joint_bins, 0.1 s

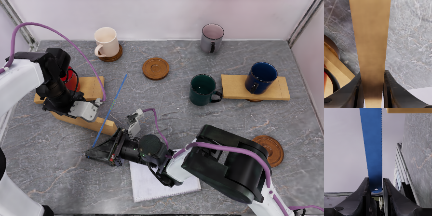R joints 60 130 54 74 -13 88, 204 201 100, 29 96 -2, 1 -3 -100, 12. L joints -3 105 79 -64 0 104, 348 320 85, 2 2 -100, -95 31 -1, 16. Camera 1 -5 718, 49 0 -87, 0 -100 -1

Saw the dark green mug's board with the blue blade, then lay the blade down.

124 129 130 127 126 128 0 128 128 128 128 128 128 0
